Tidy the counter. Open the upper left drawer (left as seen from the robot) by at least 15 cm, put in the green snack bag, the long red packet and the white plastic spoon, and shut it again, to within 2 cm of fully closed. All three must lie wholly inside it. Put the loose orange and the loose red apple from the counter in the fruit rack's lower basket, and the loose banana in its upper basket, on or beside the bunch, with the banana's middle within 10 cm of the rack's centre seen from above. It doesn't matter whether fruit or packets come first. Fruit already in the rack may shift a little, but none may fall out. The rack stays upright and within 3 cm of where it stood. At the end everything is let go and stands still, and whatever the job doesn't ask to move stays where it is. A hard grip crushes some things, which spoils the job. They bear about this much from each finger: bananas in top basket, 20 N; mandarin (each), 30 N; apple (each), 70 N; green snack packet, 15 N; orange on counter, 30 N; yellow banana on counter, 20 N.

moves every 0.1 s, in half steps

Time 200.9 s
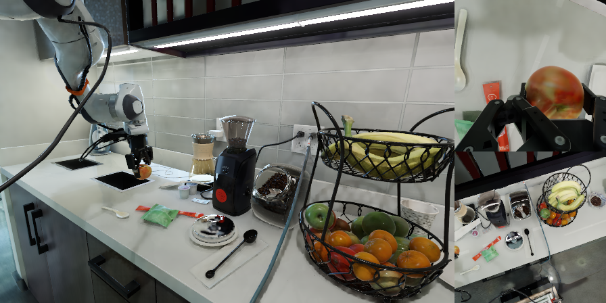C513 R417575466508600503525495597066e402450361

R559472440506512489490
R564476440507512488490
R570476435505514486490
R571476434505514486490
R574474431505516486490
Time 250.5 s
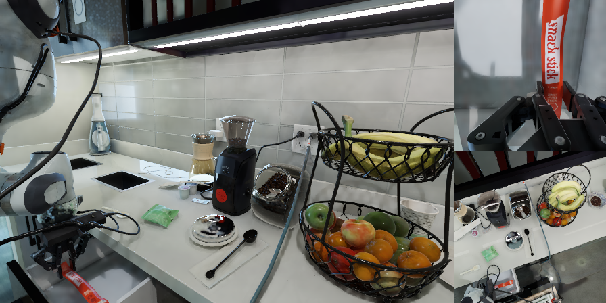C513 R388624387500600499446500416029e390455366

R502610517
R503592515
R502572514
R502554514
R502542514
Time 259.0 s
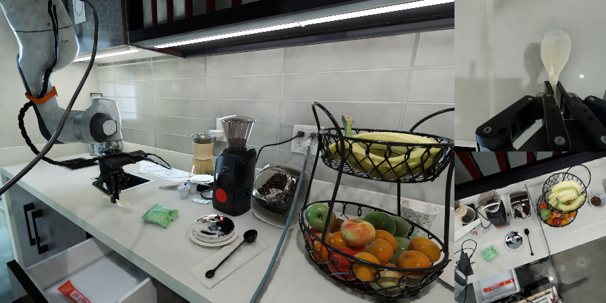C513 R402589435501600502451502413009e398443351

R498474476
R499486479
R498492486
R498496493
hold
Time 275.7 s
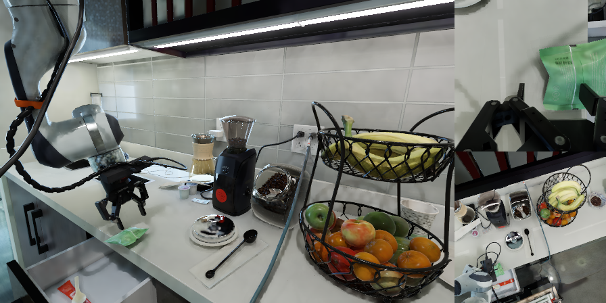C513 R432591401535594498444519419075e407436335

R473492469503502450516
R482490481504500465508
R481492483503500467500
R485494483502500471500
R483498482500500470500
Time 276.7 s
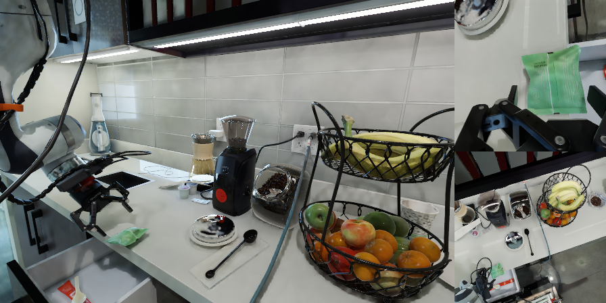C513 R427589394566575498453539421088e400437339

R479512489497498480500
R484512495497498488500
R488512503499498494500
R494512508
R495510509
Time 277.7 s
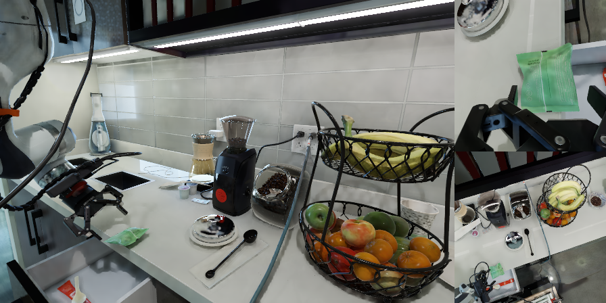C513 R424591393571571498456542420088e400439343

hold
hold
hold
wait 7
R511502499501486498500
R521506499502472497500
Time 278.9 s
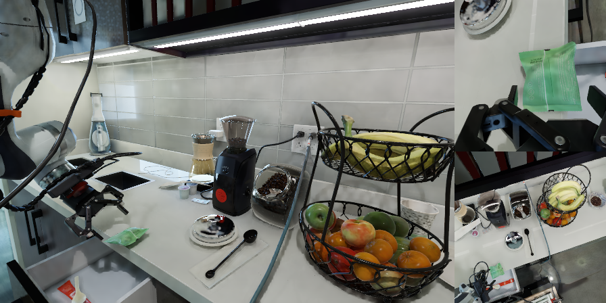C513 R425591395572570501460542419088e400439344

R528518494503476500500
R527530488500486503500
R527538488498494506500
R525544491498498509500
R516544492498502509500
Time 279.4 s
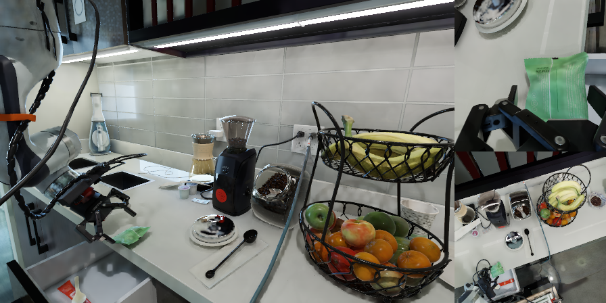C513 R432593395574567508469545416088e402440345

R513544493498502509500
R508540499498502509500
R509538502498502509500
R504532501498502509500
R504532501498502509500
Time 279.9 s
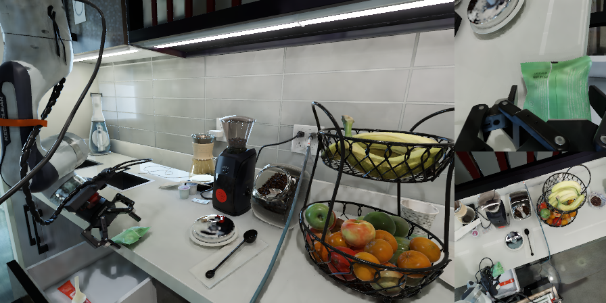C513 R435597394574567508469545416088e405442349

R503532500498502509500
R501530498498502509500
R504530498498502509500
R504532498498502509500
R501528498498504509500
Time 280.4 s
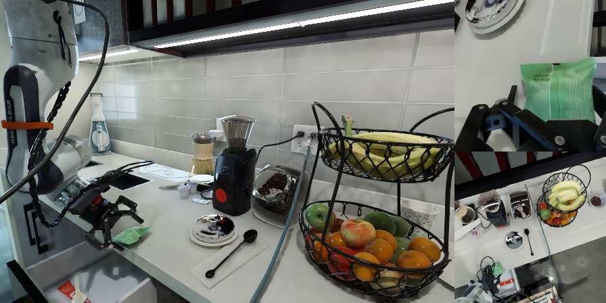C513 R437598395573567509469545416088e406443350

R497526498498504509500
R494522498498502509500
R494520498498502509500
R494520498498502509500
R494520498498502509500
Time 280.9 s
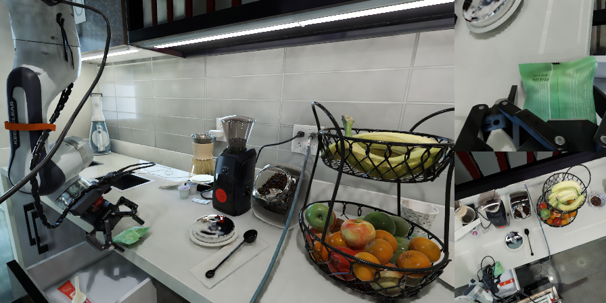C513 R437600395573568508468544416088e407444351

R494518498498502506500
R497512498
R496508499
R496502502
R496498502
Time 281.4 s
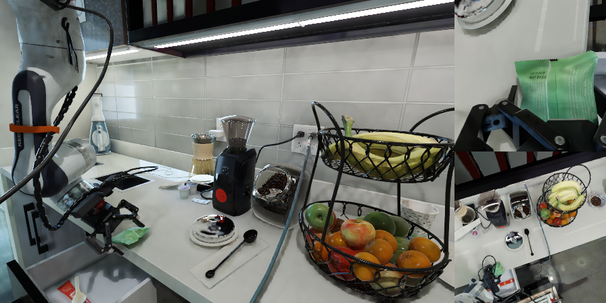C513 R437602394571570507466542416088e408445353

R497496500
R497496500
R498496499
R501496498
R501496498
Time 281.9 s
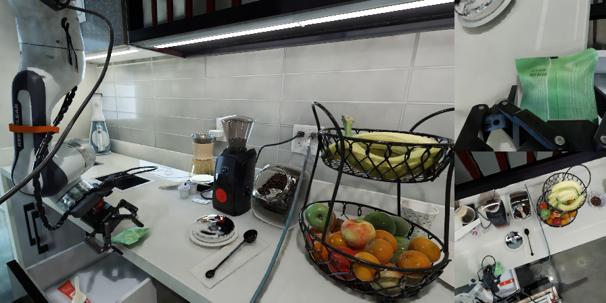C513 R436602395571570507466542416088e408445353

R502496497
R501496498
R501496498
R501496498496500502500
R501494498492498504500
R501494498488498506500
R500494500487500507500
R499492502485500509500
R496492502485500509500
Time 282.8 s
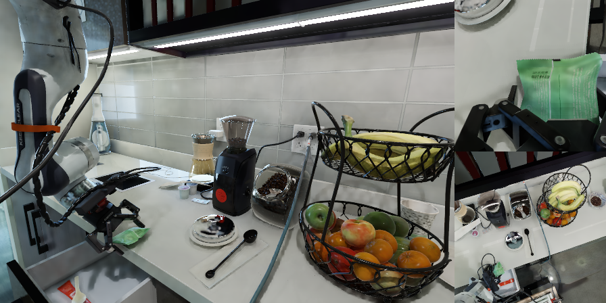C513 R437602394569572503466536413088e409445352

R496492502490500507500
R496492502494500505500
R494494501
R494494501
R496494502499500502494
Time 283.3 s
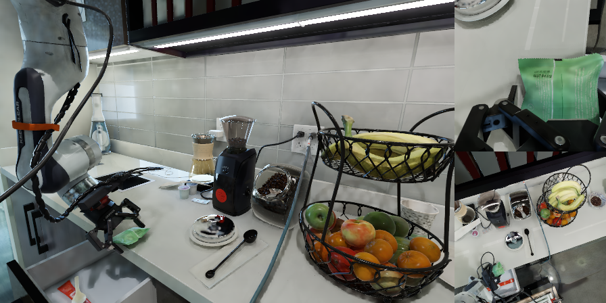C513 R437601394567574500466532412087e409444351

R499496502499500502494
hold
hold
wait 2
R500496497
R498492499
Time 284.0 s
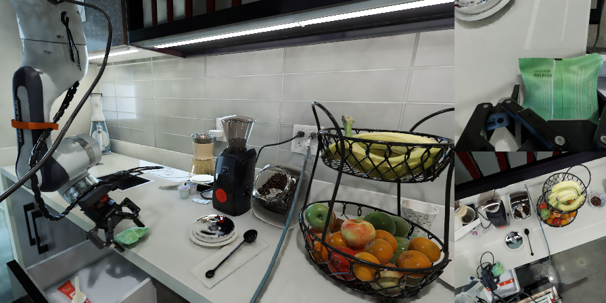C513 R436601395567574500465531411082e409444350

R496486499
R493478500
R488468499
R484458495
R486464492
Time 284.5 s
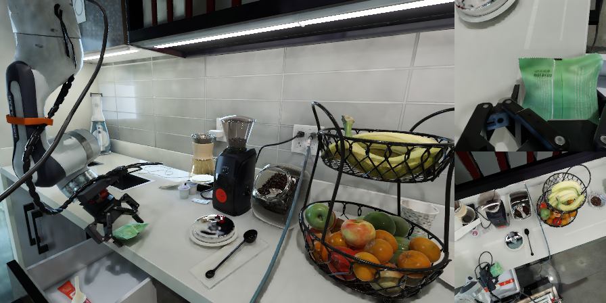C513 R435597396566575499465531412082e407442348

R492474491
R496486489
R499494489
R497498490
R497498490
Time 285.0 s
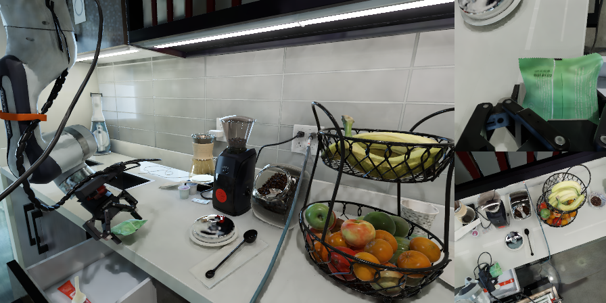C513 R434595395567575500465531411082e405440345

R498498493
R498496496
hold
hold
hold
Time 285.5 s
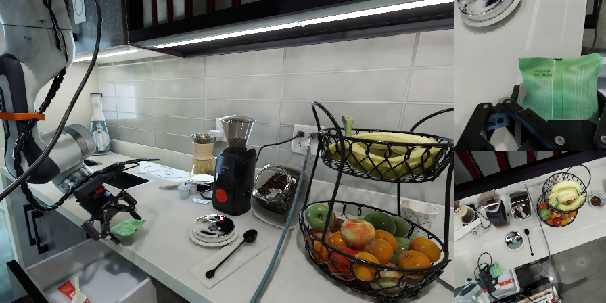C513 R434595394567574500466531411082e405440344

hold
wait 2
R493496492
R488490483
R480484474502504501500
R476478469503506502500
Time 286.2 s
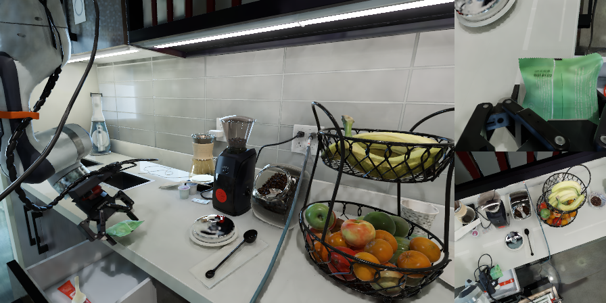C513 R432594392566575499464530412082e404439342

R468482466507516513500
R464488465511524521500
R461492465513532525500
R464496465514534528500
R464498465512536530500
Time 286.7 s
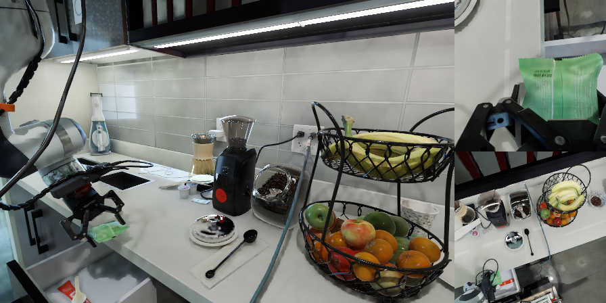C513 R423593386553584494445529422082e400436335

R465500463514536531500
R466500462514536531500
R466500462514536531500
R469498461512538530500
R468498463512538530500
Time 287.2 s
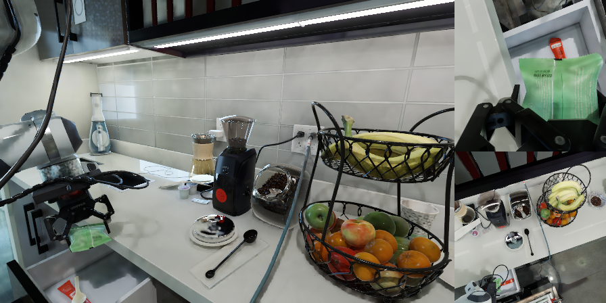C513 R413594380532594491422520441082e398433327

R477506467510530526500
R485514471510524520500
R497536475506516515500
R504554478503512510500
R513580483500510507500
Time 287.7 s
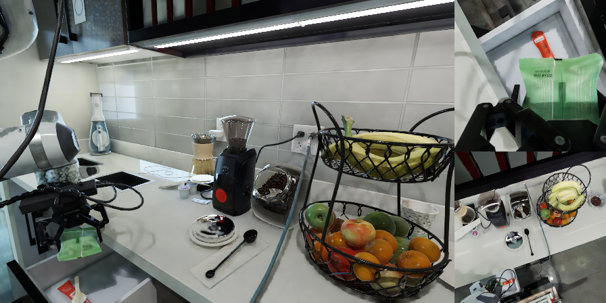C513 R411597375522597494414516452082e399434327

R514602485497508508500
R512606494495506506500
R514616501495506506500
R514622505495504506500
R514616505496504505500
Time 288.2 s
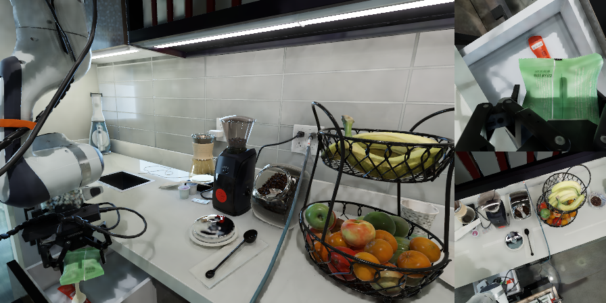C513 R413611372520598494412515454082e414442344

R515620504496502505500
R519624502
R522620501
R524620498
R524618498
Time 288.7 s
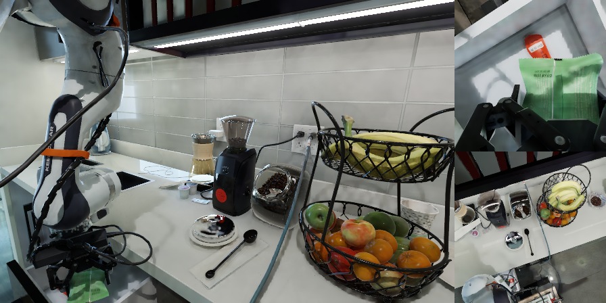C513 R415626372518598493412513454082e425455359

R522600497
R518584499
R516568499
R513558500
R512546501
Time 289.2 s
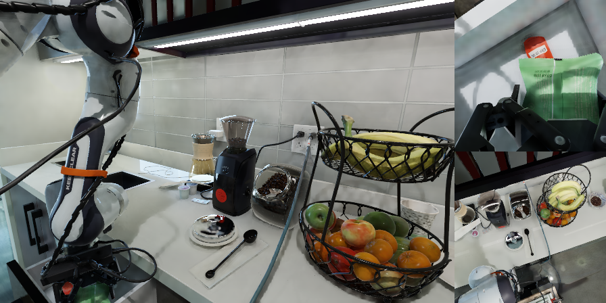C513 R417636371518598492412512454082e431465365

R509536502
R509530502
R507526500
R507526500501502498506
R508526499501502498506
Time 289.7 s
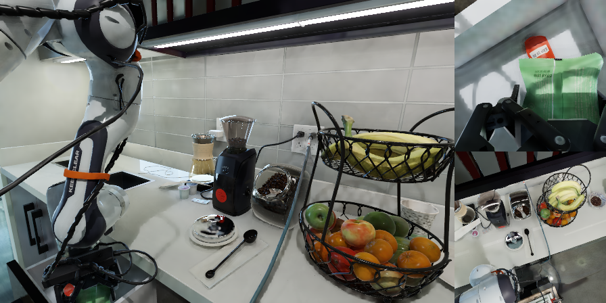C513 R417638372518598492412513454085e432467366

R506524499501500498505
R504518498
R500512500
R500504500
R497486500
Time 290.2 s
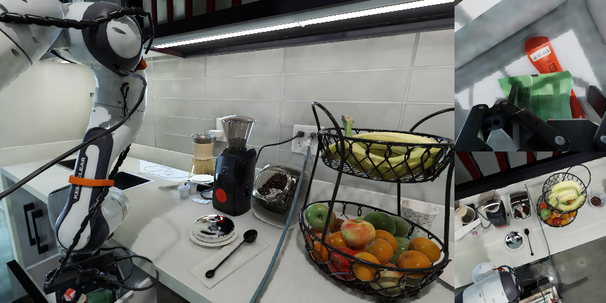C513 R418641372518598493412513455088e434470367

R496472502
R492448504
R489426504
R486404502
R486390499
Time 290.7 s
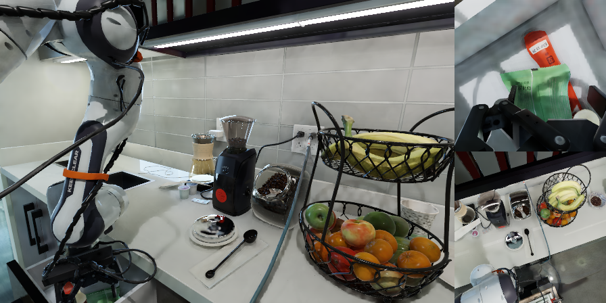C513 R416636373518598492411513455088e431465364

R483362499498498499460
R477340500498498499460
R473322502501498498460
R481354498504496495460
R483352492506494495460
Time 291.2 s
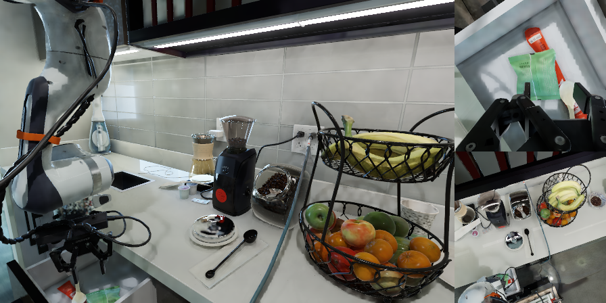C513 R412615376517598490411511456053e419446350

R489392484505496496460
R494424485504496498460e424440401
R501450486504496498461
R504470485503498500470
R503480490503500500479
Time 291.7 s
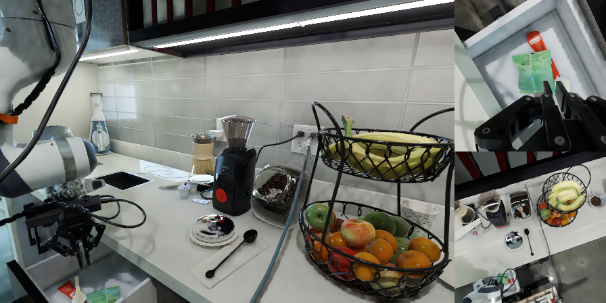C513 R411606375519598491412513455013e409438339

R502482491502500501488
R501482496
R500484497
R501486498
R501490498
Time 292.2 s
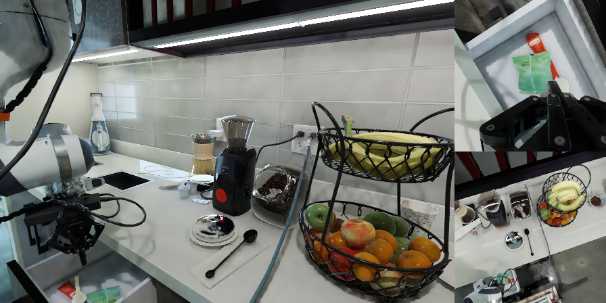C513 R411604374518598491412512455000e408437336

R500496500
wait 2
R497504500
R497504500
R497504500
R499504502
R499504502
R499504502
R499504502
R468506498498510499500
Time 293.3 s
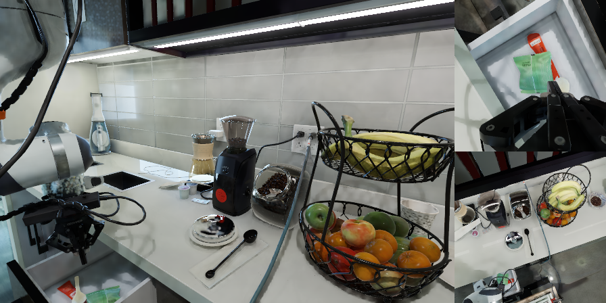C513 R411603374519598492412513455000e406436335

R438506495497520498500
R425506493496526495500
R415506490493530492500
R415504485493534490500
R424504487493532490500
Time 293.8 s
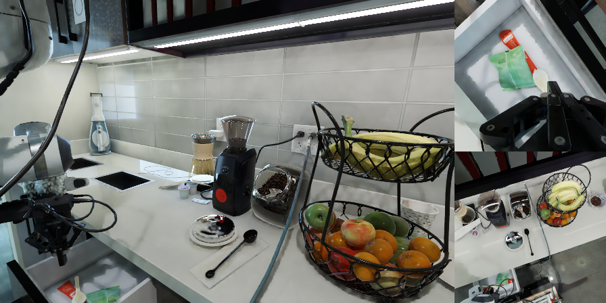C513 R396604373516598487405512470000e402437337

R423504489493532490500
R420504492491534488500
R425504495491532488500
R418504495491532488500
R414506494491534488500
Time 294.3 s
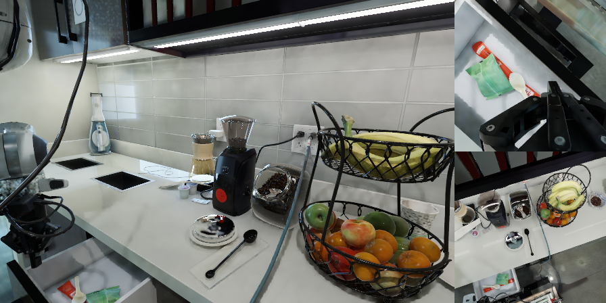C513 R381604371516597481402514488000e397437340

R419506493491532488500
R416506494491534488500
R412506493490536490500
R418506495490532490500
R428510495490528490500
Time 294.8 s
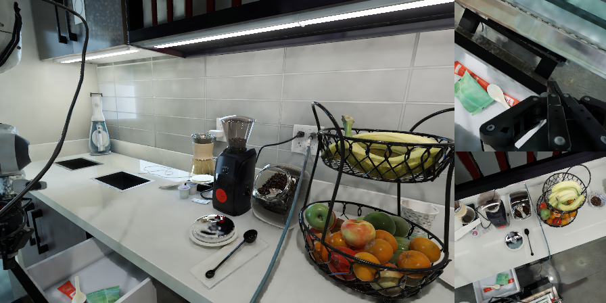C513 R365605370515596475402517507000e394440345

R438516495492526491500
R455532496492520491500
R469544494493516492500
R485562496495510491500
R497574500496506492500
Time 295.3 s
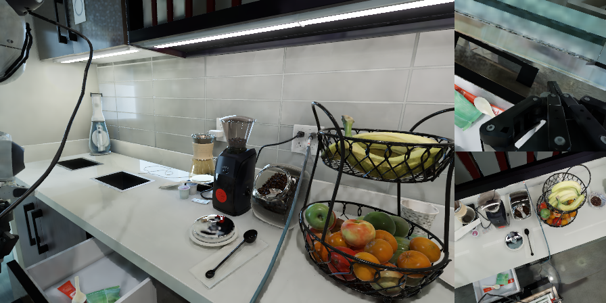C513 R357610369514595471403519516000e393445354

R504562511498504493500
R510544520498502496500
R514526528
R516516535502500494500
R520512536507496490500
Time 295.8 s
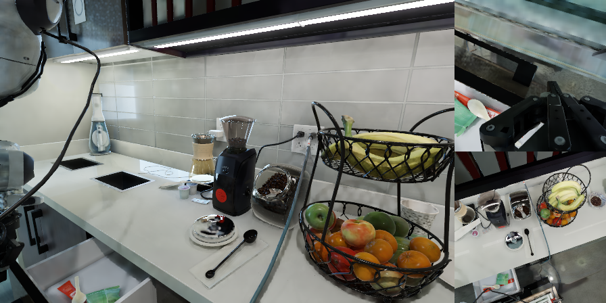C513 R358615371513594469403519518000e394450361

R526510535509492489500
R536512545513490483500
R543512559519488479500
R556514581529486472500
R566512598536484467500
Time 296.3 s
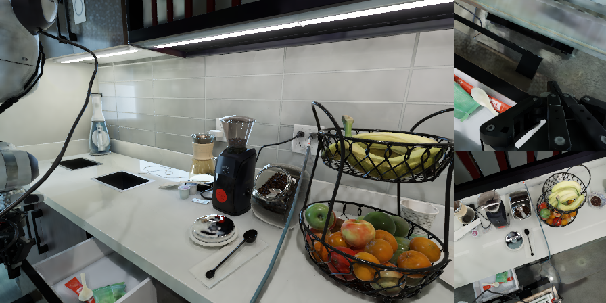C513 R363617377522595479404525512000e390451361

R557508587529488472500
R559506591532488469500
R562506596534486466500
R552506583529490469500
R557508590531490466500
